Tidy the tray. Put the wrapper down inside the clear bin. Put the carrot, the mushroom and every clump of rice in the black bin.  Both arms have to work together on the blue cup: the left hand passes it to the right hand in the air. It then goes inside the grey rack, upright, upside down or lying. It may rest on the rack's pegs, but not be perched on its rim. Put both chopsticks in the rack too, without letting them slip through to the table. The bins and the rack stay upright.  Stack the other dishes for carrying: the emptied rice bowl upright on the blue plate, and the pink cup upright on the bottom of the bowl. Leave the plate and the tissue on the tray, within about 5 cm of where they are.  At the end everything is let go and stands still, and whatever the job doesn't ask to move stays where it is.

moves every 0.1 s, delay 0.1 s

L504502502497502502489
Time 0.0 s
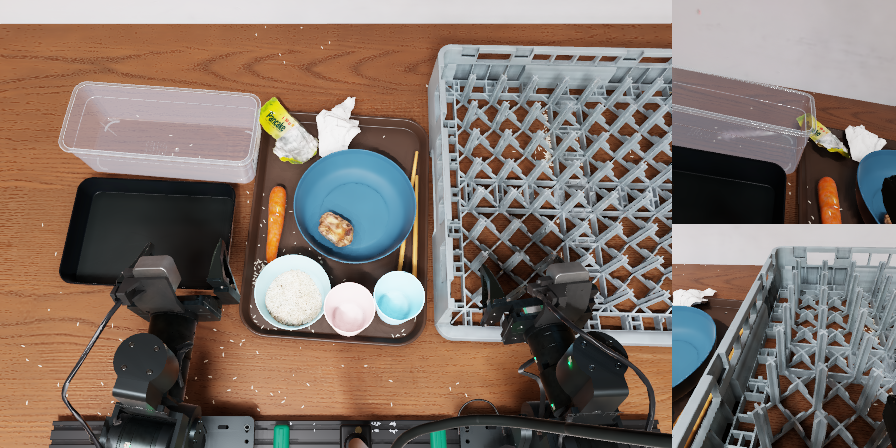C570 R561686300488529595599504511098 L447680307506512599598482496097

L508504503494504503489
L515506506490507506495
L522500508489510508500
L527498510488512510500
L527498511488512511500
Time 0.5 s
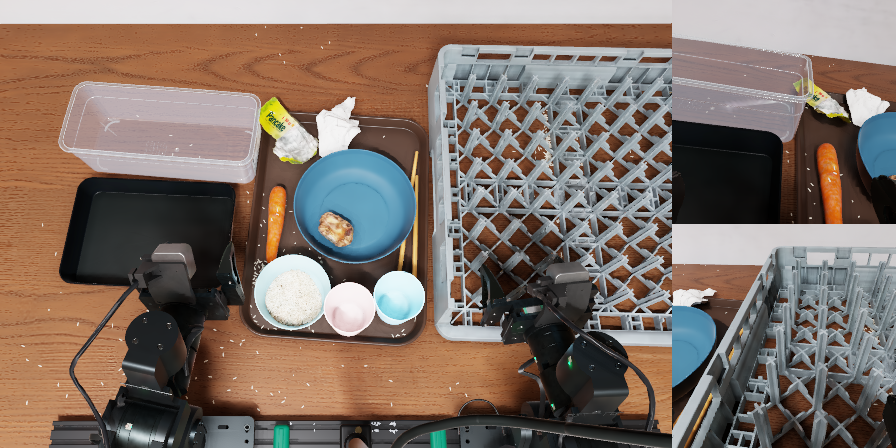C570 R561686300488529595599504511098 L453687309512532594599489491087

L527498512488512511500
L527498512488512510500
L527499512487513510500
L528500512487513510500
L529500512487514510500
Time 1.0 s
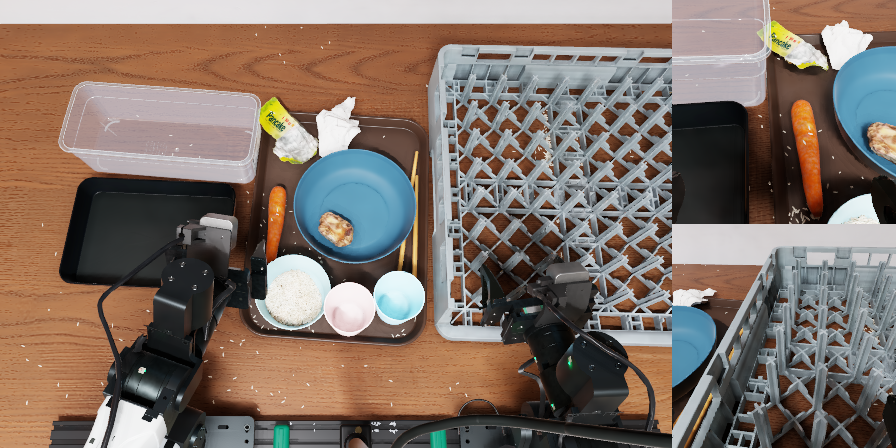C570 R561686300488529595599504511098 L462692313519557580597500478087

L530500512487514510500
L531500512487514509500
L531500513487515508500
L531499514487515508500
L532501513486515508500
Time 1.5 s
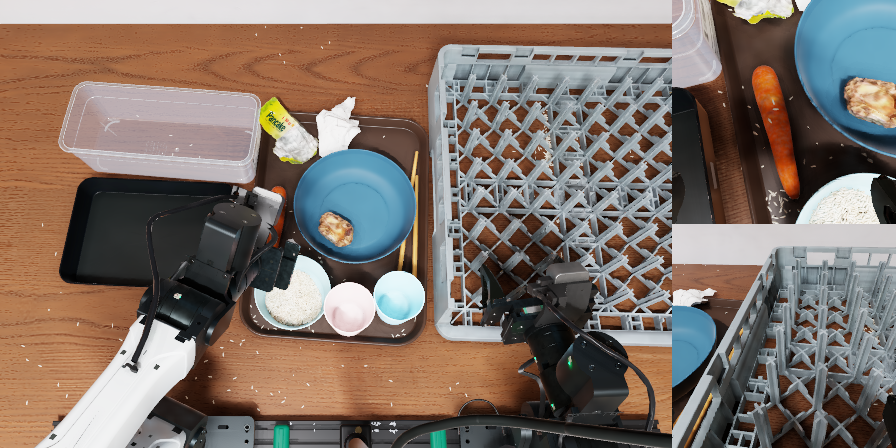C570 R561686300488529595599504511098 L473698317519581556591507459087

L533502513486515508500
L533502513487515507500
L533503514486515507500
L533503513486515507500
L532504514486514507500
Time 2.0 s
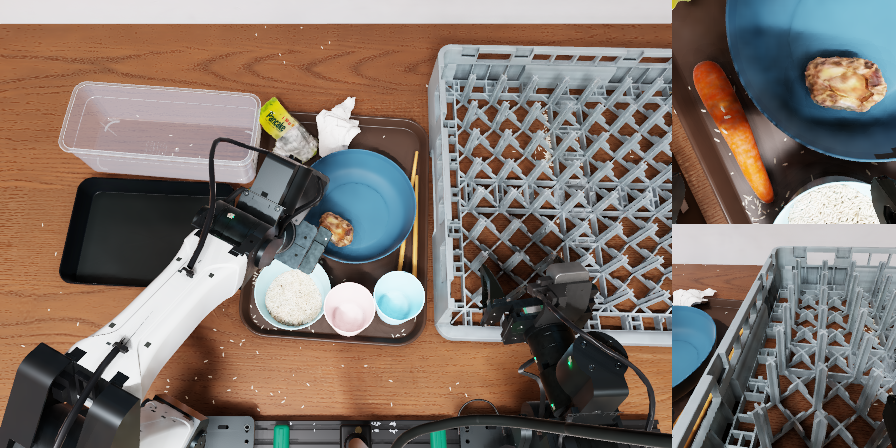C570 R561686300488529595599504511098 L483702320514594532583507445087

L530503512488513505500
L525502511492511503500
L522501508493510502500
L519500507494508502500
L518501507494507502500
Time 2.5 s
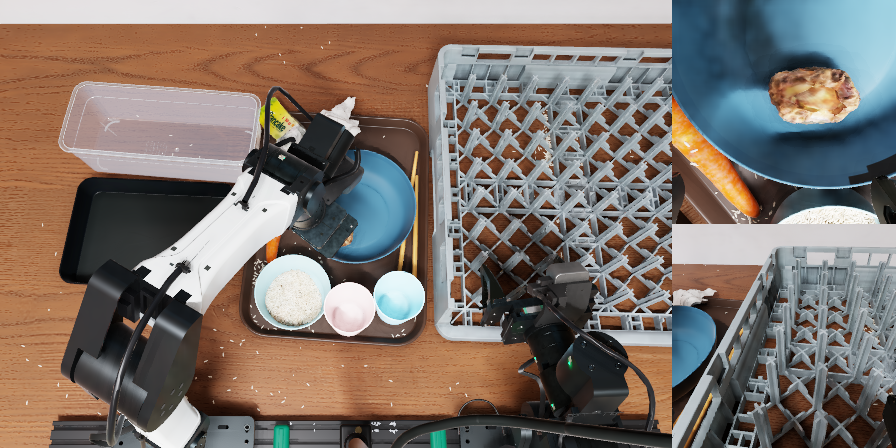C570 R561686300488529595599504511098 L490704323508599515575504434087

L517501506495507501500
L515501505496506501500
L515501504496506501500
L515501504495506501500
L514501504496505500500
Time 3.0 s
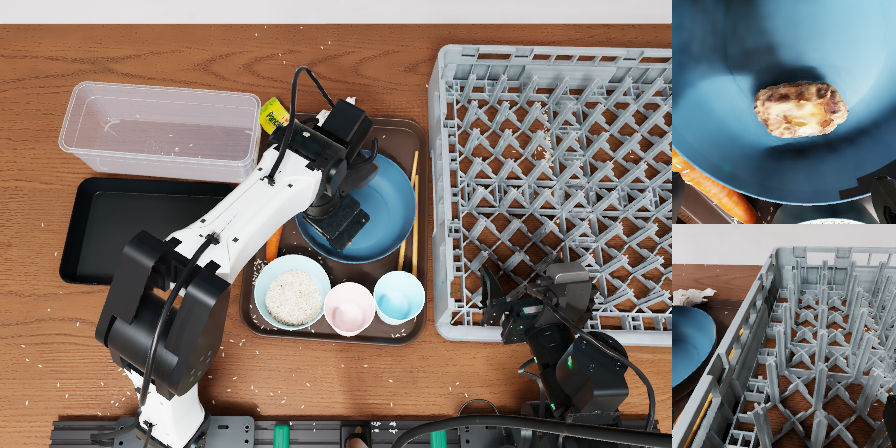C570 R561686300488529595599504511098 L494705325504600507571502430087

L511501503498504499500
L509500501499503499500
L508499501499503499500
L507499501
L507499501
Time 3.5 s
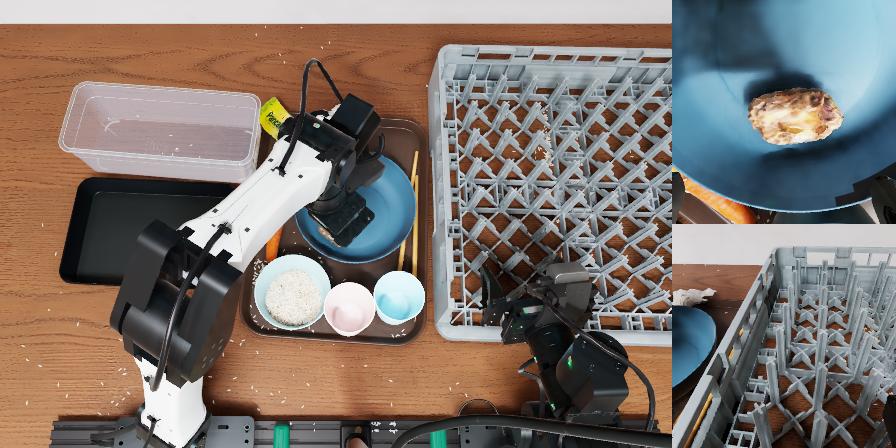C570 R561686300488529595599504511098 L495706326503600506570502429087

L507499501
L507499501
L507499501
L506500500
L507500500
L506500500
L506500500
L507500500
L506500500
L506500500
L507500500
L506500500
L506500500
L506500500
L506500500
L506499500
L506499501
L504499500
L503500500
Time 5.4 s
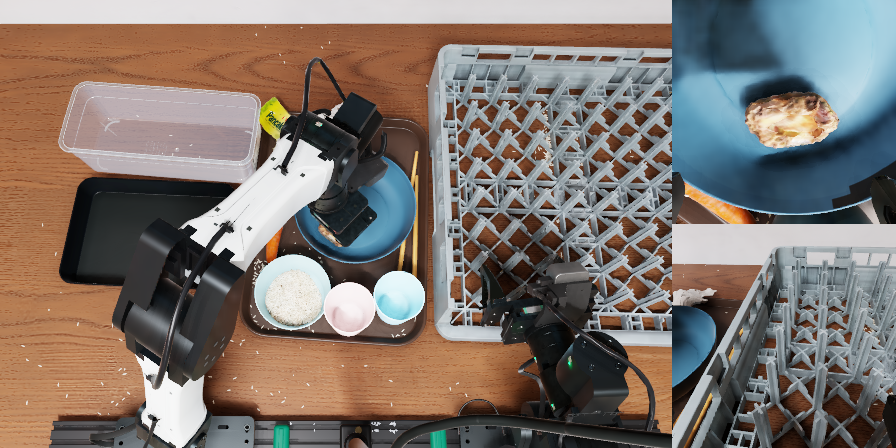C570 R561686300488530595599504511098 L496706326504600505569501428087

L503500500
L503500500
L505499499
L507498498
L508498498
L506498499
L503499500
hold
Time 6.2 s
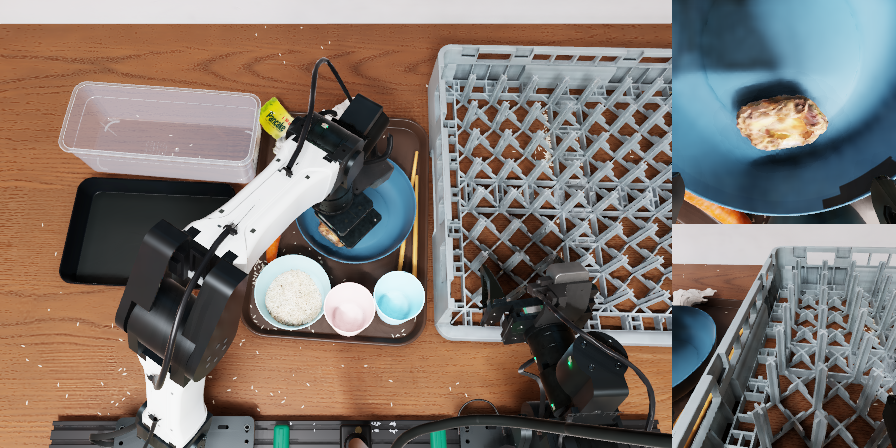C570 R561686300488530595599504511098 L498705325504600505568501426087

hold
L502500500
hold
hold
hold
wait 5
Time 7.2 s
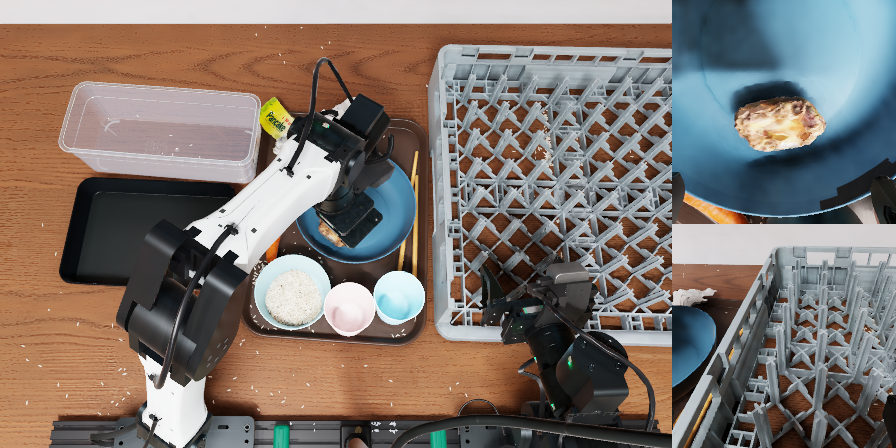C570 R561686300488530595599504511098 L498705325505600505568500427087

hold
L500508500
L499515499
L498527498
L496534495
L495535493497500502500
L495529493
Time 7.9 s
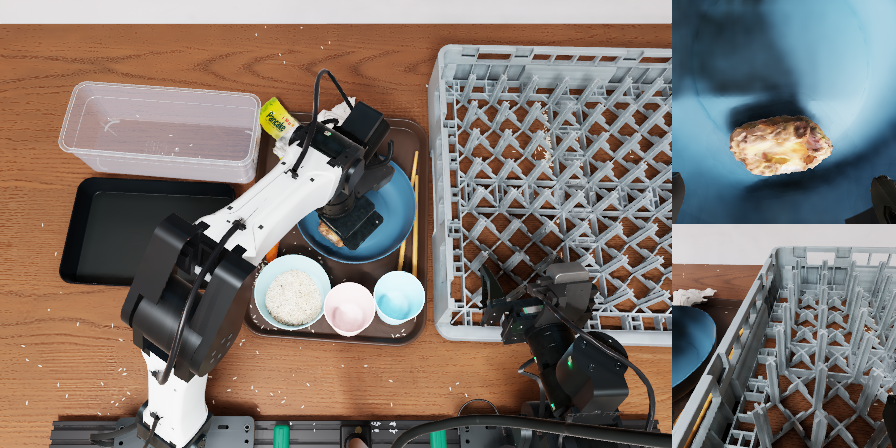C570 R561686300488530595599504511098 L499713326505600506568501427087

L496524494
L497520495
L496518494
L496514494
L496513494
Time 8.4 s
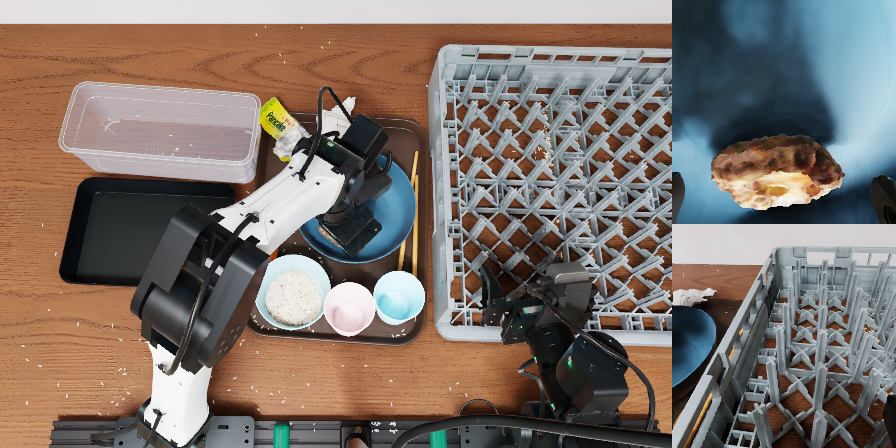C570 R561686300488530595599504511098 L499719326505600506568500427087

L497514495
L496516495
L496517494
L496513494
L496510494
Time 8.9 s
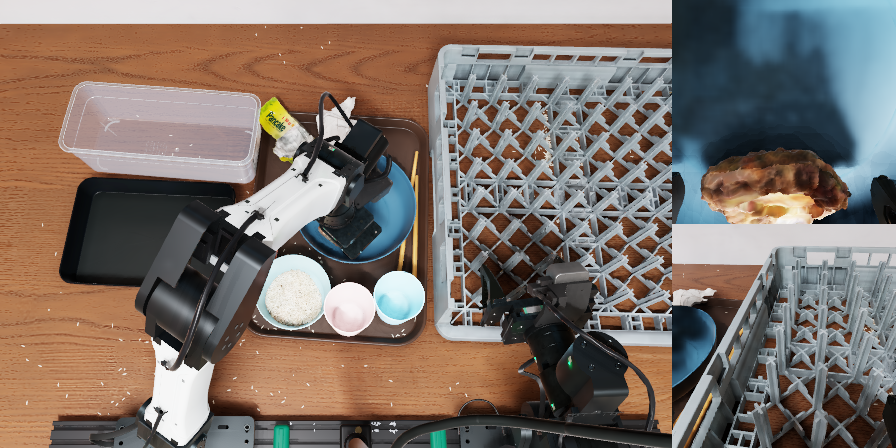C570 R561686300488530595599504511098 L499722326505600505568500427087

L496507494
L496507494499500500460
L496507495499500500460
L496506495499500501460
L496506495499500501460
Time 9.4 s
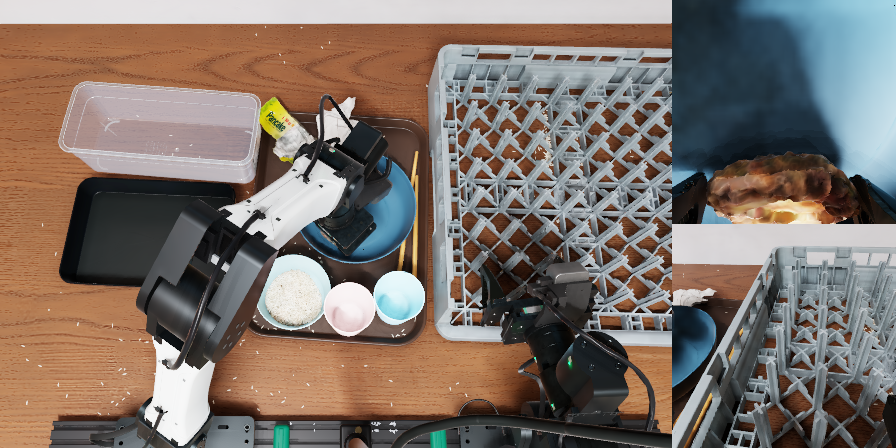C570 R561686300488530595599504511098 L499722326505600505568500427065

L495506495499500501460
L495506495
L496506495
L495506495
L496506495
L496506495
L495506495
L496506495
L496506495
L496506495
L496506495
L495506495
L496495495
L497484496
L499461499
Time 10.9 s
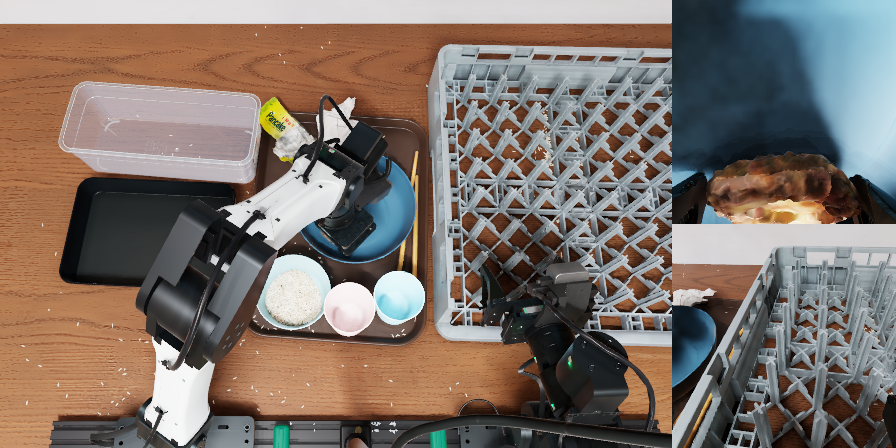C570 R561686300488530595599504511098 L497722324503600502569499427065

L504438505
L501424513506500496490
L493420513509500494490
L477441507509499494490
L465464505508500494490
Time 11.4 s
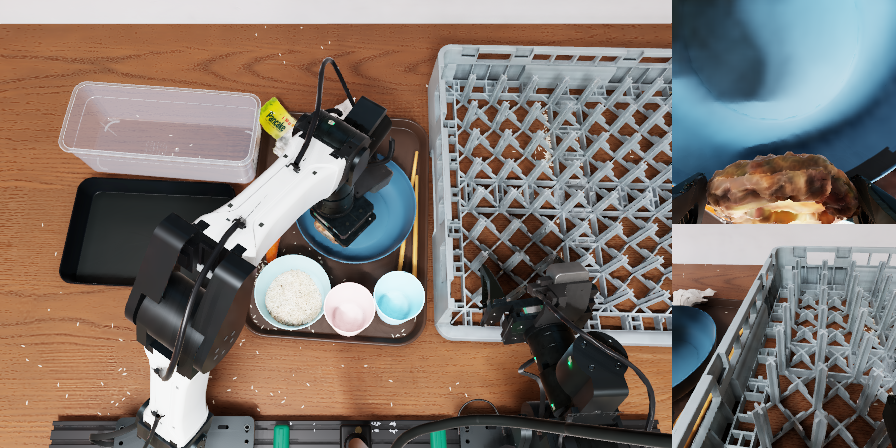C570 R561686300488530595599504511098 L496702324503600502569499428065

L455482499505500497490
L464491497503501498490
L466492496503502498490
L464490495504502497490
L457490494505502497490
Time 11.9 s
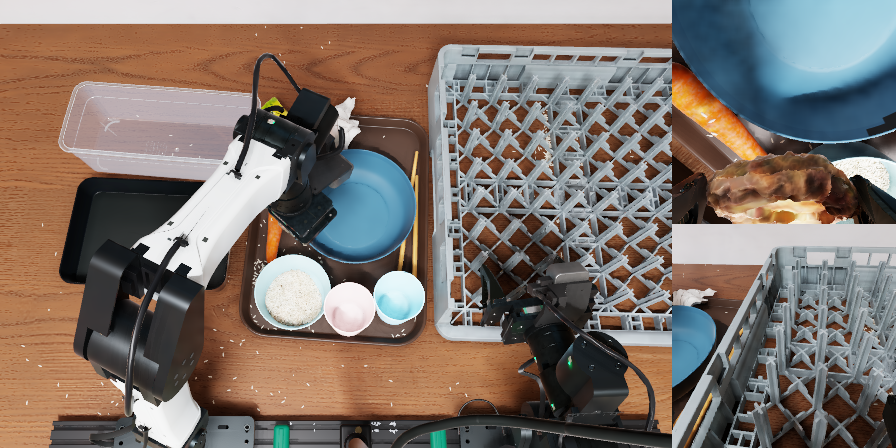C570 R561686300488530595599504511098 L480701322504600502571498430065

L466489497505503497490
L467490496505503498490
L464492495504503498490
L457493493504502498490
L466491496505503498490
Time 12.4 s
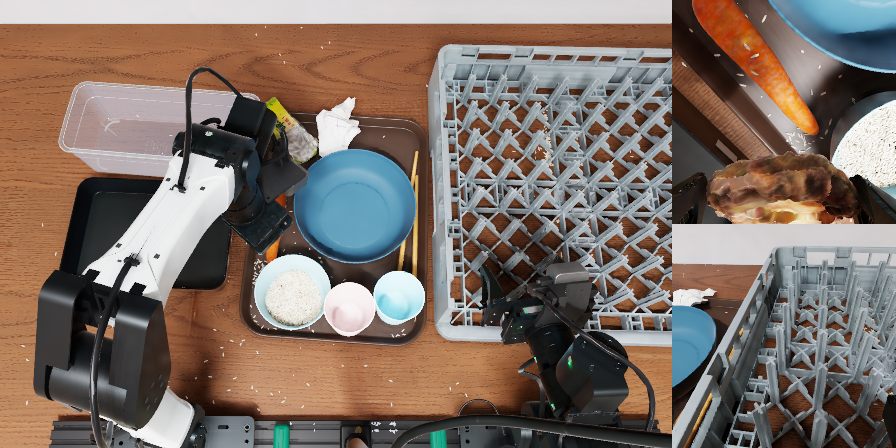C570 R561686300488530595599504511098 L464701319506600503573498432065

L467492496505504498490
L465493495505504498490
L458494494505503498490
L467493495505503498490
L474504496505504498490
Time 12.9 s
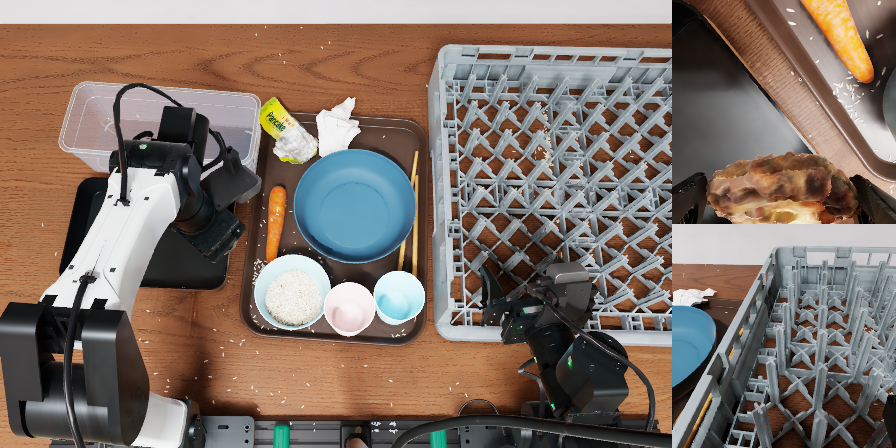C570 R561686300488530595599504511098 L449702317507600504574497433065

L477516496504504499490
L475523494503503499490
L483525495502503499490
L491525496501504499490
L497524496500503499490
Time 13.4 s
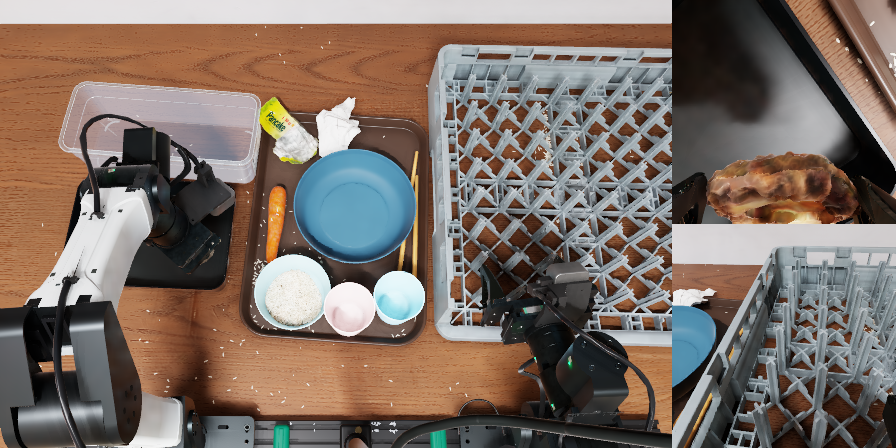C570 R561686300488530595599504511098 L442711316508599509573500432065

L498521496
L498517497
L498511498
L498509498
L497508498
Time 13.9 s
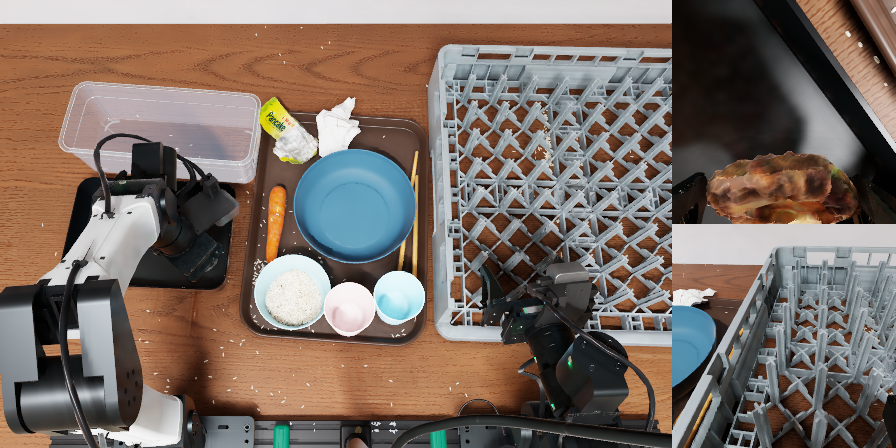C570 R561686300488530595599504511098 L442718316509599508572499431065

L498509498
L498509498
L498509498
L498508498
L498505498
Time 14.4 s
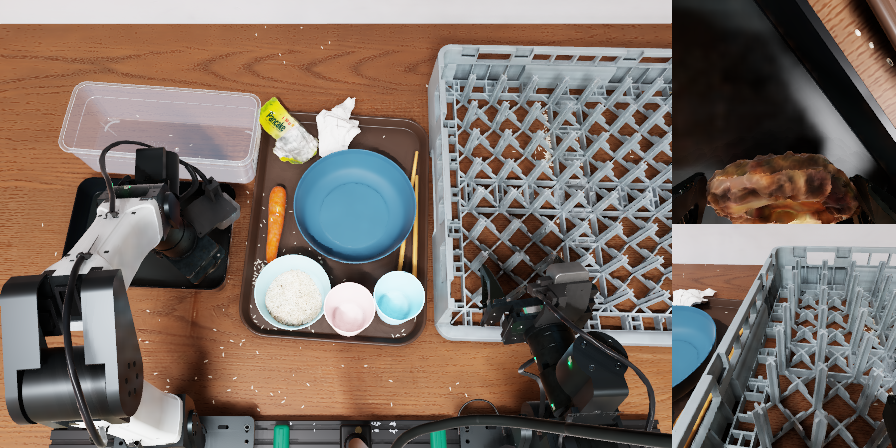C570 R561686300488530595599504511098 L442722316509599508572499431065

L498502498
L498500499
L498500499
L497500499
L497500499
L498500500
hold
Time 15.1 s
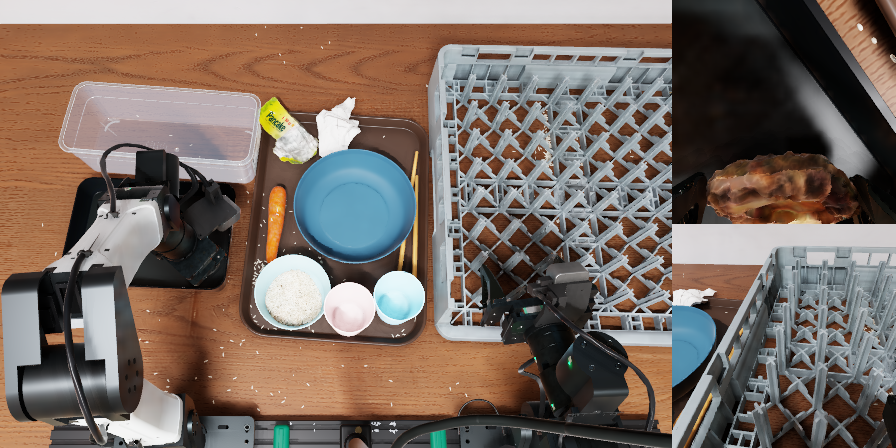C570 R561686300488530595599504511098 L442723315509599508572499431065

hold
hold
hold
hold
hold
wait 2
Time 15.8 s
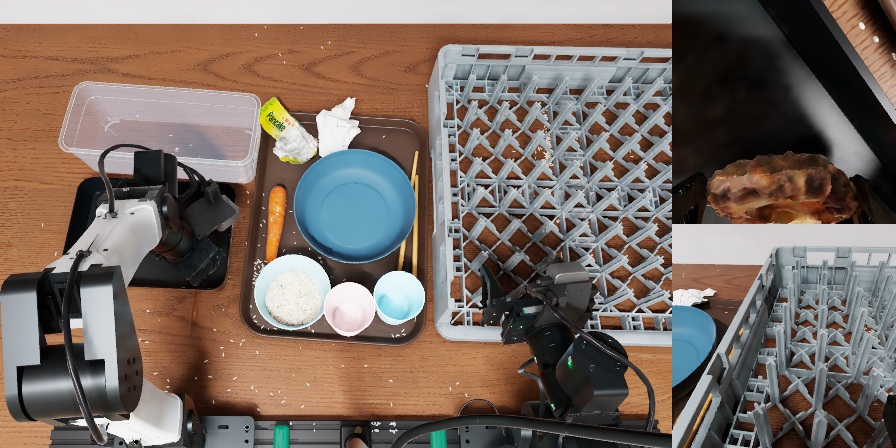C570 R561686300488530595599504511098 L441723315509599508572499430065

hold
L500500500500500500514
L500500500500500500513
L500500500500500500511
hold
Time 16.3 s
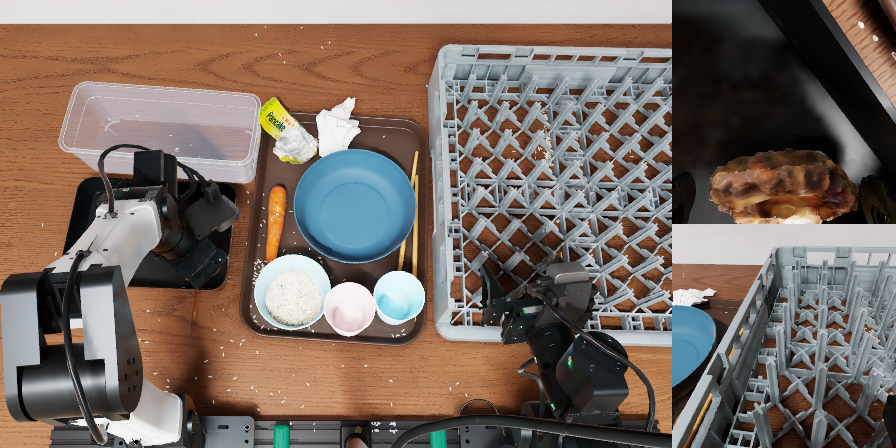C570 R561686300488530595599504511098 L441723315509599508572499430077

hold
hold
L500490500
L500480500
L500459502
L500439510506500500500
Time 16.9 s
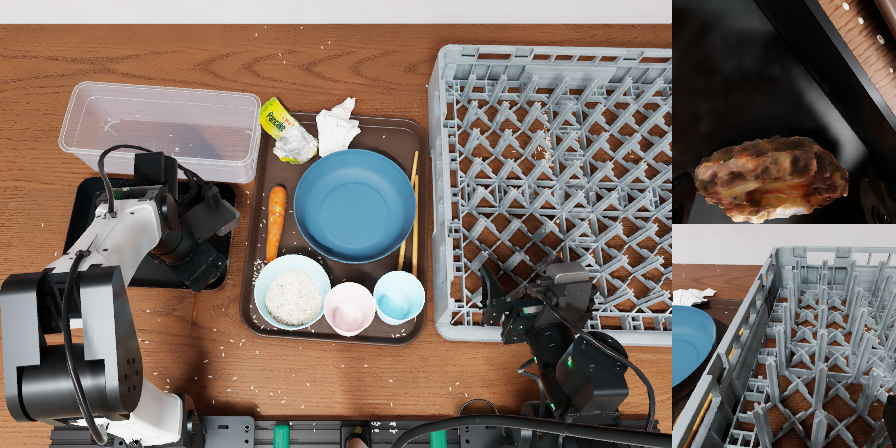C570 R561686300488530595599504511098 L441718312510599501572493431077

L509438511513495495500
L519449505516491490500
L528468494515488486460
L534483486512486483460
L536492483511484481477
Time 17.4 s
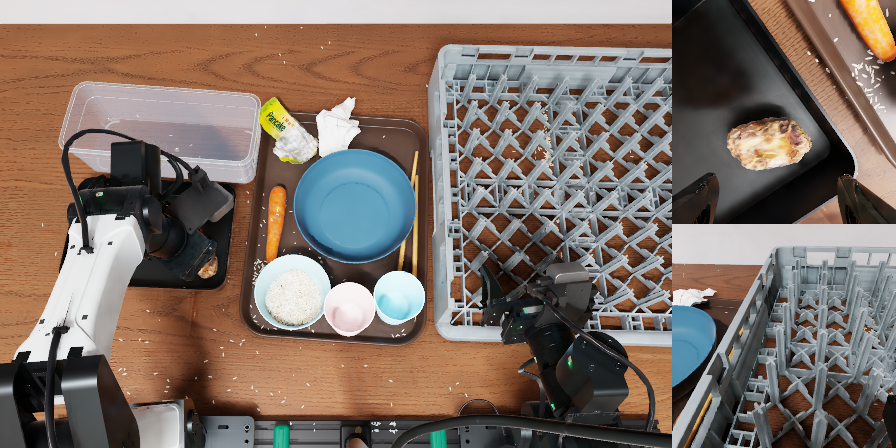C570 R561686300488530595599504511098 L447704312519596520577498437037

L538493484510484480494
L537493484510484480500
L533493485508485481500
L526494487505487484500
L521494490503489487500
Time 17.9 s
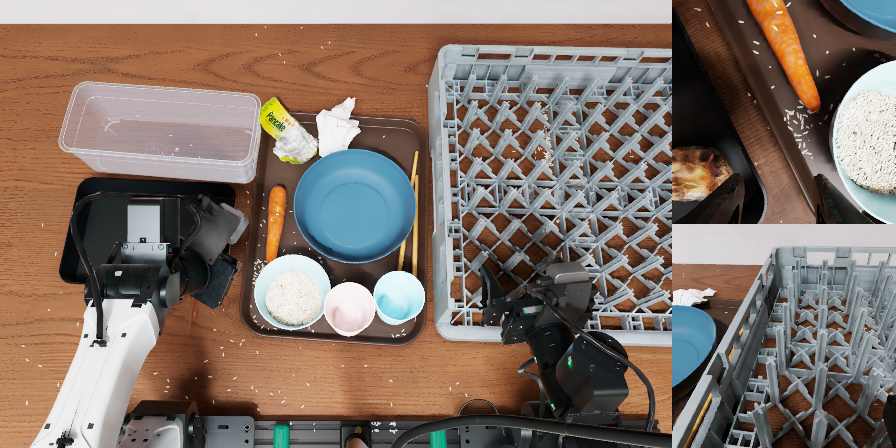C570 R561686300488530595599504511098 L460703305535585540586489450032

L518495492503490489500
L516496492503491490500
L513496493503492491500
L511496495502493493500
L508496497501495495500
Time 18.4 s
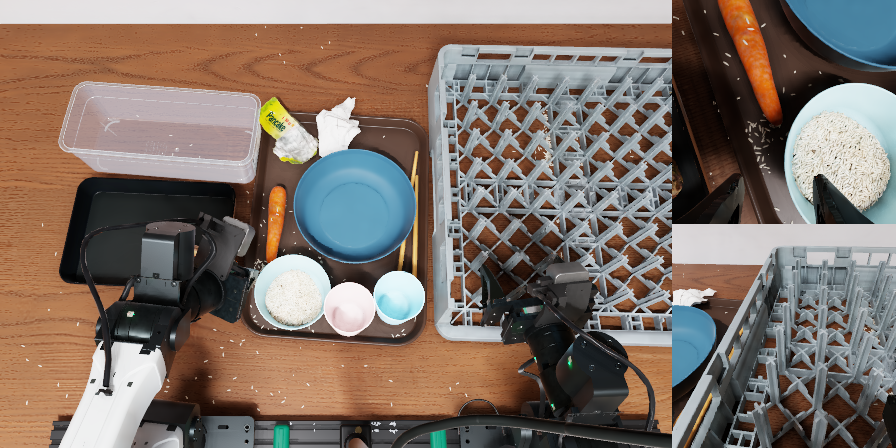C570 R561686300488530595599504511098 L465703303540579547588482456032

L507497497502495496500
L507497497503495496500
L507497497503494496500
L503497499502495497500
L500498500501495499500
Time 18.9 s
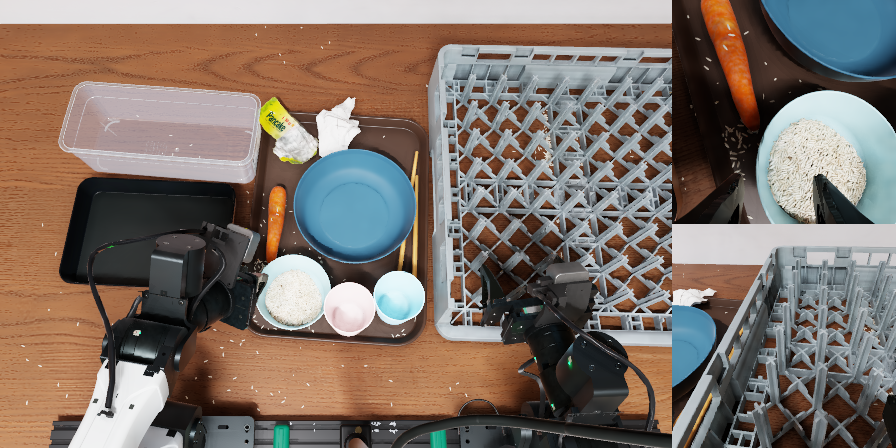C570 R561686300488530595599504511098 L468703301543575550588478458032

L499498501501496500500
L499497501501497501500
L499497502
L499497502
L499497502
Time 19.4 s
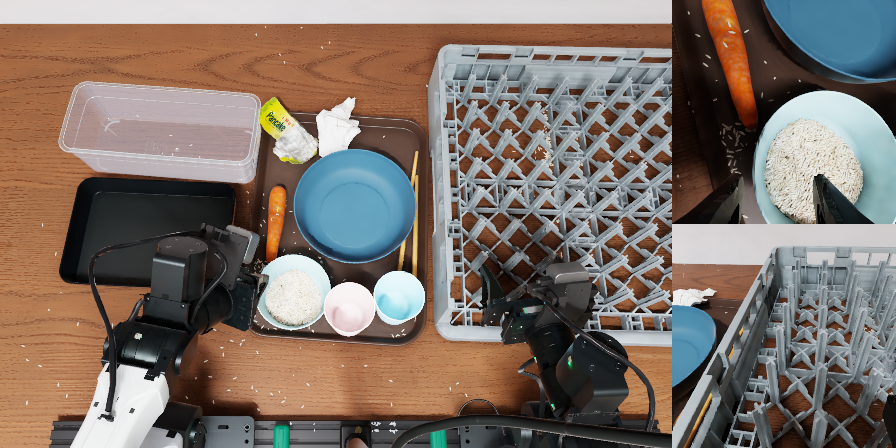C570 R561686300488530595599504511098 L468703301542575550589477460032

L499497502
L499497501
L499496502
L499496502
L499496501
L499496501
L499496501
L499497501
L499497501
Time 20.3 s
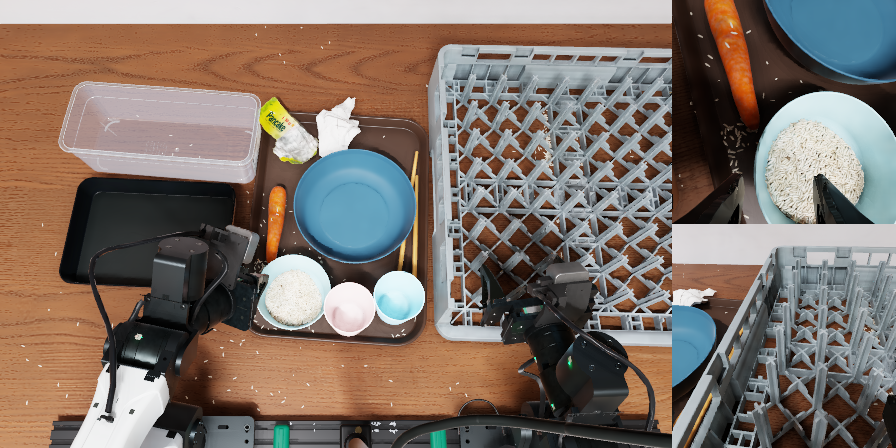C570 R561686300488530595599504511098 L468703301542575551589478460032

L500497501
L500498501
L500498501
L500498501
L500498501
L500498501
L500498501
L500497501
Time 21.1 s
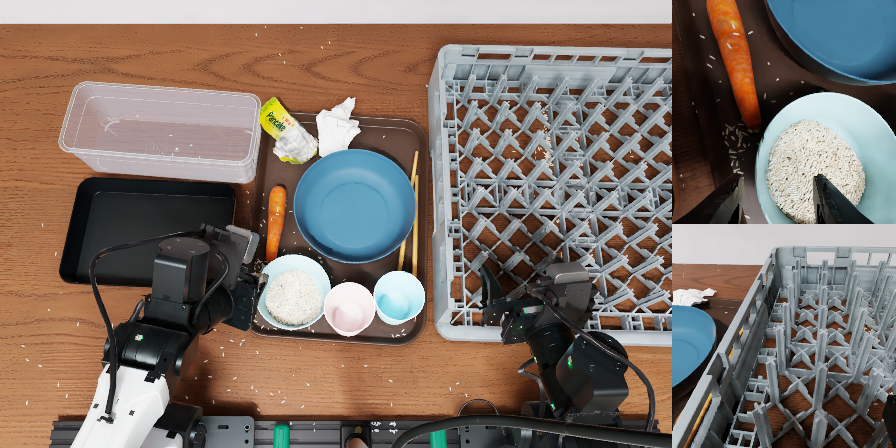C570 R561686300488530595599504511098 L468703301541575551589478461032

L500497501
L499505503
L499512504
L500523505
L501530503
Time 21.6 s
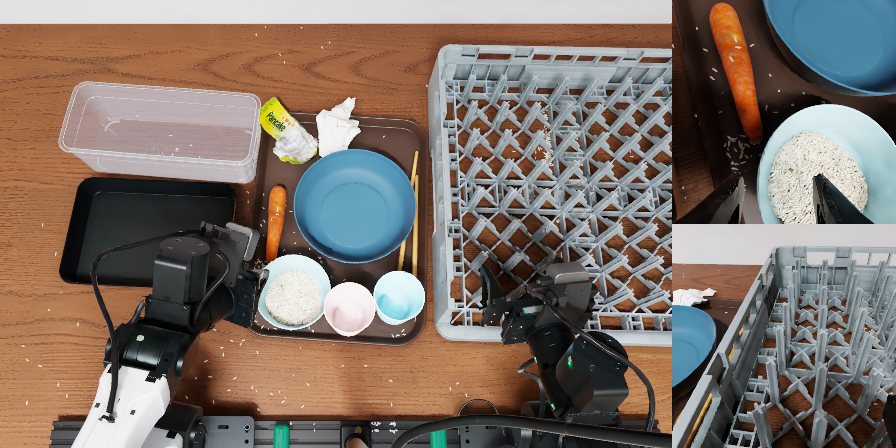C570 R561686300488530595599504511098 L468703304542573555589479460032

L501529502497500501500
L501525500497500501500
L502519501
L502517500
L502516500
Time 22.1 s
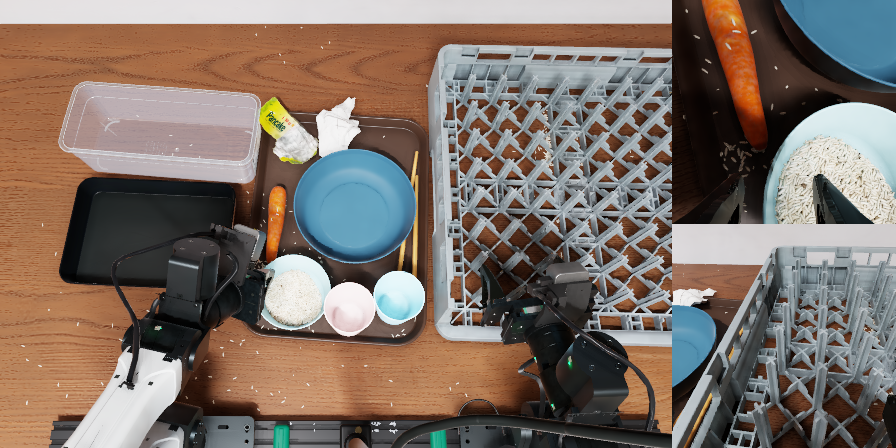C570 R561686300488530595599504511098 L470713306542574553589479460032

L501512499
L500511498
L501511499
L501513499
L501513499
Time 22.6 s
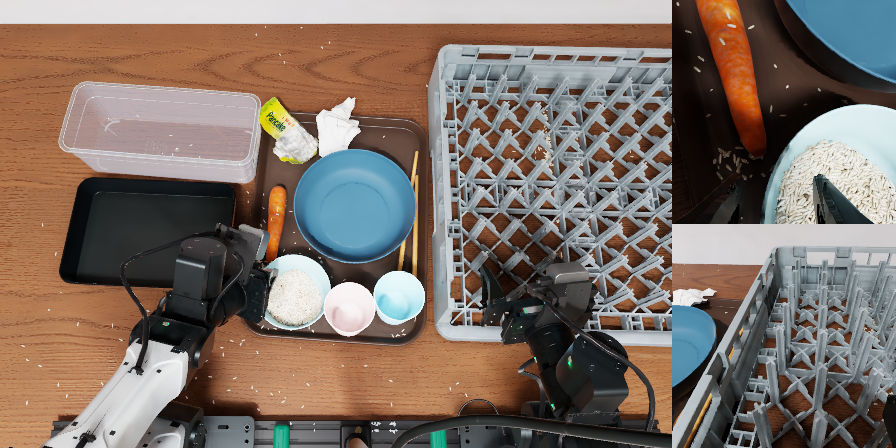C570 R561686300488530595599504511098 L471715307542573553589479460032

L500511498
L499508497
L499506497498500500488
L499505497498500500488
L499505497498500500494
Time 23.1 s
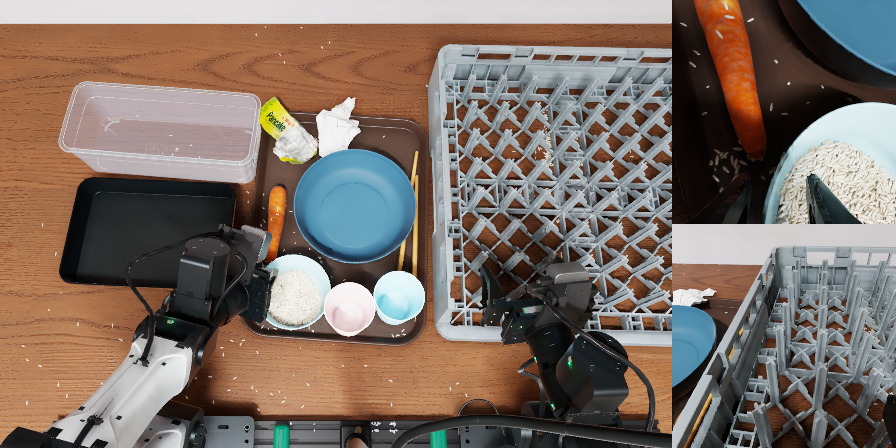C570 R561686300488530595599504511098 L471716307541574553589479460021

L499505498
L498505498
L498504498
L499504498499500500494
L499504498499500500494
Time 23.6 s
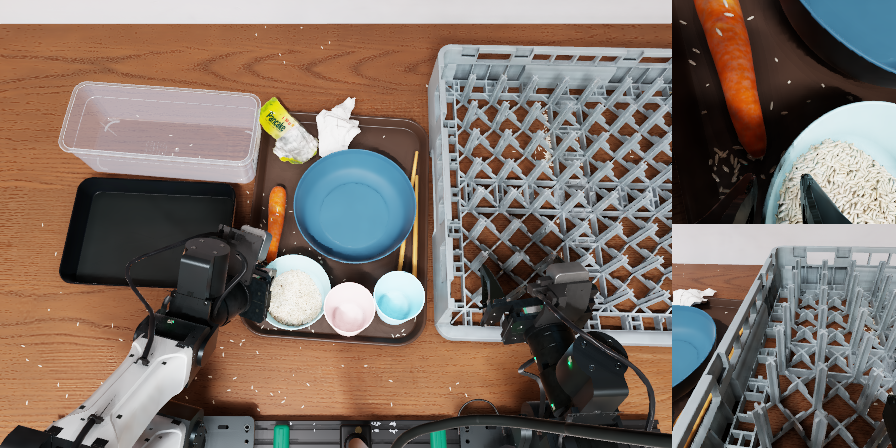C570 R561686300488530595599504511098 L471717307541574553589479460016

L499504498
L499504498
L499504498
L499504498
L499504498
L499504498
L499503498
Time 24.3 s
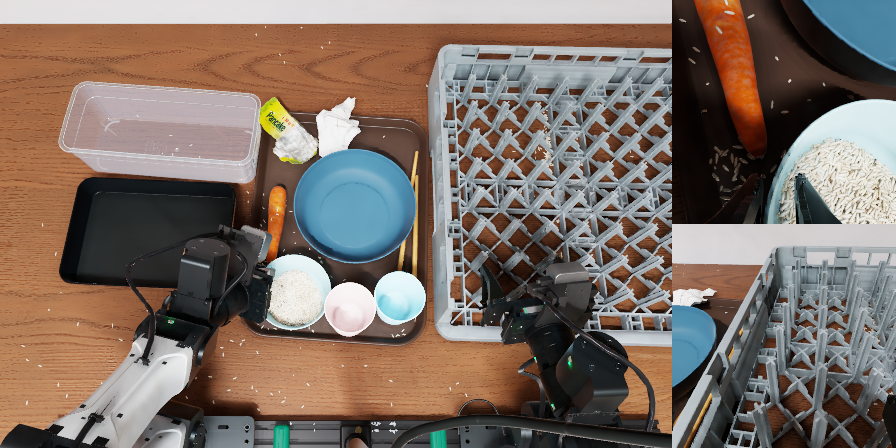C570 R561686300488530595599504511098 L471717307541575552589479460015

hold
hold
L500500500500500500493
L500500500500500500493
hold
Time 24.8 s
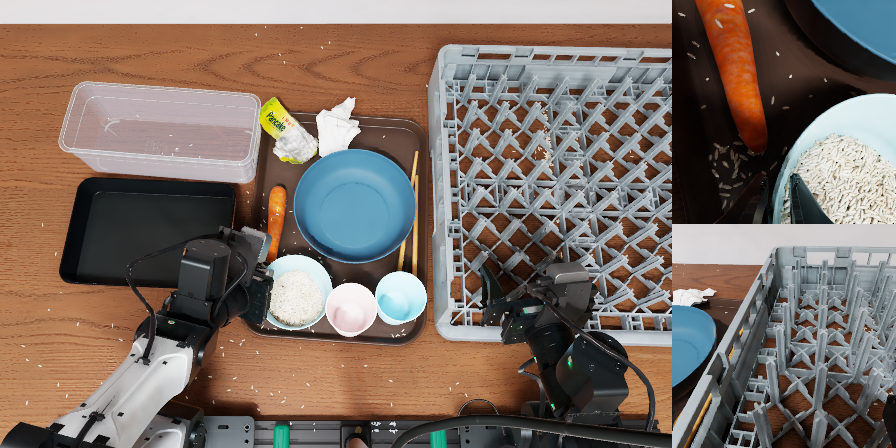C570 R561686300488530595599504511098 L470718306541575552589479460007

hold
hold
hold
L500500500500500500493
L500500500500500500493
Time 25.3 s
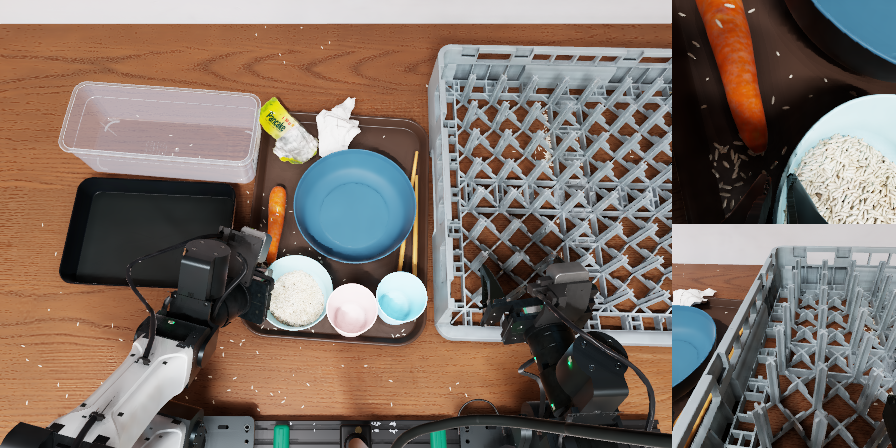C570 R561686300488530595599504511098 L470718306541575552589479460007

L500500500500500500494
L500500500500500500494
L500500500500500500494
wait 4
L498489500
L496479501
L494456505
L493435513505501499494
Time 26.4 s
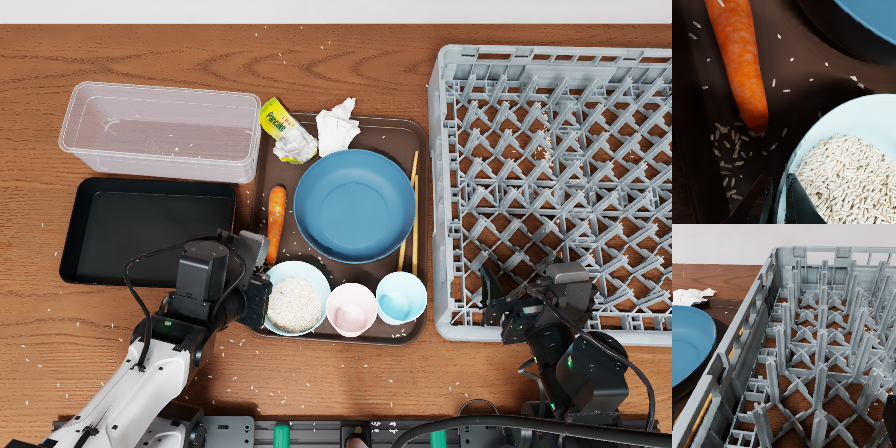C570 R561686300488530595599504511098 L468716303538580547591478464006

L482427524508505503494
L470431529509509508494
L464453528508513513494
L465472525507516515494
L468483520505516515494
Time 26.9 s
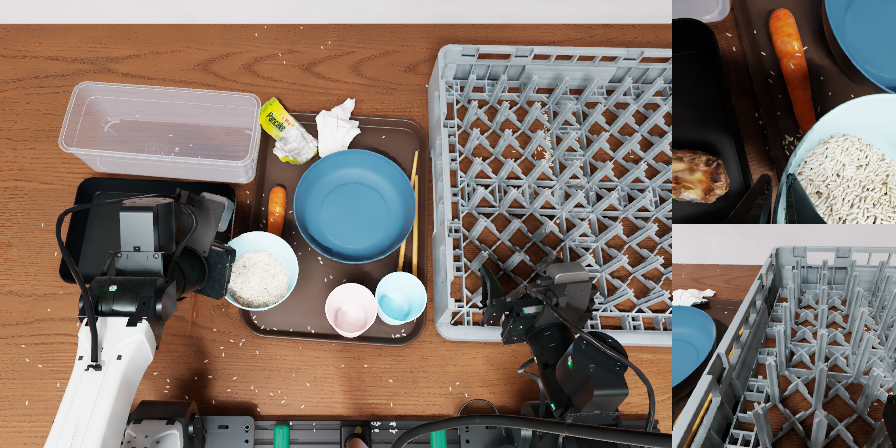C570 R561686300488530595599504511098 L454697311530583547592488462006

L466485519505516516494
L464483521505516517494
L464484521505515517494
L462486521505514518494
L459487520504513519494
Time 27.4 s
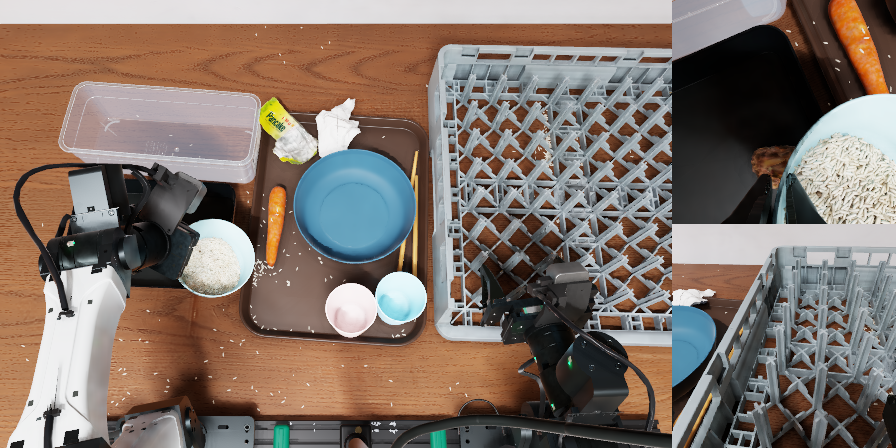C570 R561686300488530595599504511098 L440695318521588543586505449006

L459487519503512519494
L458487520502512519494
L456487520502512519494
L457488519501512519494
L456488518501512520494
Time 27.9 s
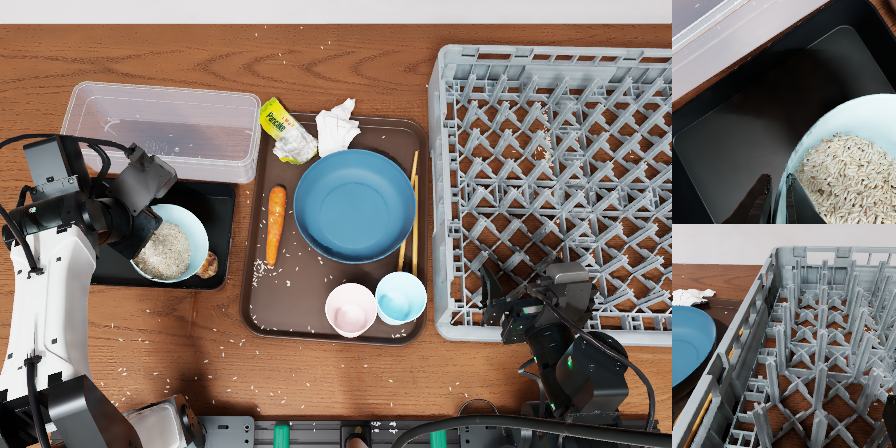C570 R561686300488530595599504511098 L423694325507591542577522440006

L456488518501511520494
L456488517501511519494
L455488519501511520494
L453487520501511521494
L457487519501510520494
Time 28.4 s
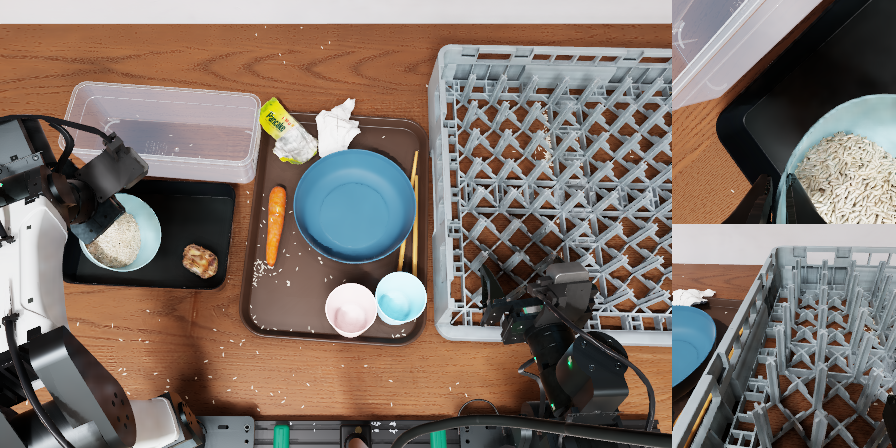C570 R561686300488530595599504511098 L408693331492591541563536432006

L466489515501508523494
L475491512502507526494
L486495506502505528494
L498502497499503528494
L506500493500502529494
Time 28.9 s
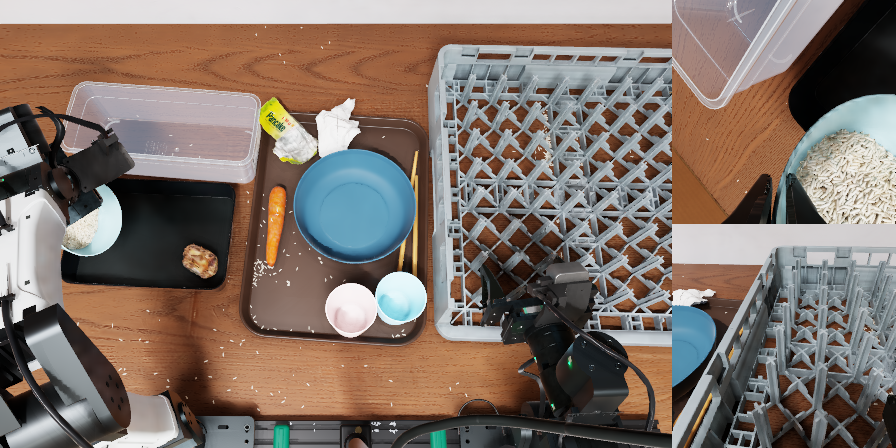C570 R561686300488530595599504511098 L400695336470584546544555428006

L506493494503500531494
L507492492504498531494
L506494490503497531494
L506494488503496531494
L505492488503496531494
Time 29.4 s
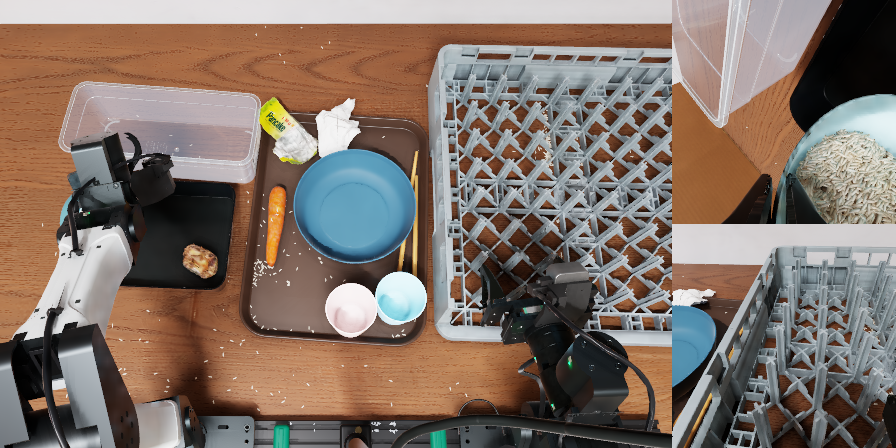C570 R561686300488530595599504511098 L407698336446565553518571432006

L505490488503495531494
L504489489502495529494
L501493488500494523494
L499497488497494520494
L500497490498495518494
